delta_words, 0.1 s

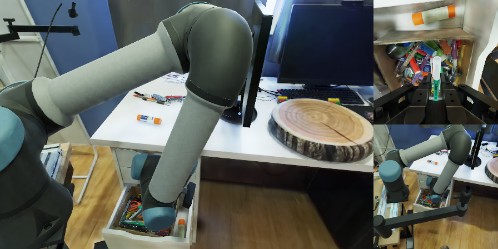R -92 720 464, -33 94 4, -21 -3 -98, 13. Camera 490, 1 57 82, 100 -1 0

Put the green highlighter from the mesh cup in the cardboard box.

R left 42 down 40 near 1 tipaway 2 ccw 1 tipleft 1 close 13
